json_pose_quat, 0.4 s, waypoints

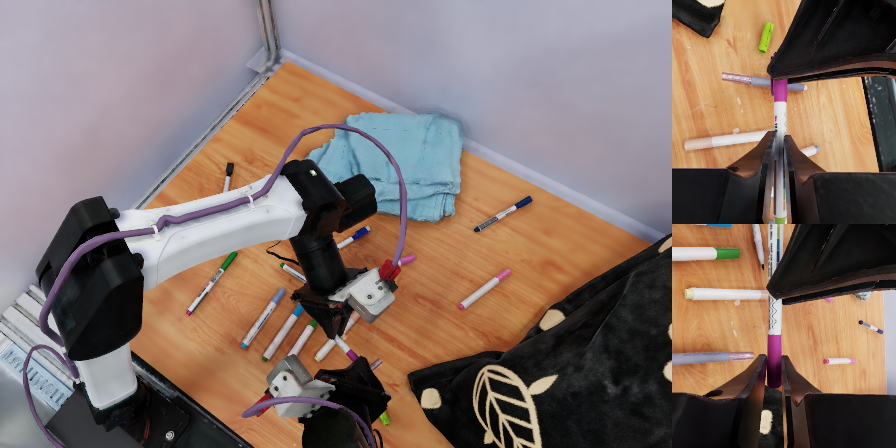R 232 27 116, 62 57 -54, 73 -17 66, 11. L 257 78 122, -41 -68 -62, -91 24 34, 9. Camera 148 2 772, 36 24 -90, 54 -84 -1
{"right": {"position": [0.232, 0.027, 0.116], "rotation": [0.038, 0.599, 0.641, 0.478], "gripper": 0.011}, "left": {"position": [0.257, 0.078, 0.122], "rotation": [0.420, 0.604, -0.665, 0.127], "gripper": 0.009}}

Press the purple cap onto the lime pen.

{"right": {"position": [0.232, 0.025, 0.123], "rotation": [0.042, 0.601, 0.640, 0.477], "gripper": 0.000}, "left": {"position": [0.253, 0.077, 0.127], "rotation": [0.431, 0.601, -0.660, 0.128], "gripper": 0.000}}
